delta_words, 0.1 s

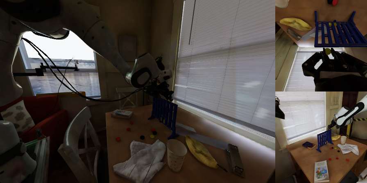R 219 184 530, 58 77 27, -41 -1 91, 30. Camera 453, 0 24 97, 100 0 0

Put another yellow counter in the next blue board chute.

R left 1 down 10 tipaway 0 close 30
